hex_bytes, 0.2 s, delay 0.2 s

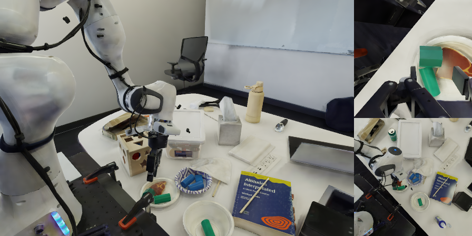R -104 527 593, -19 90 -39, 11 41 90, 54. Camera 622, -1 44 90, 100 2 0

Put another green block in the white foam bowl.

8057FB80480080080064E
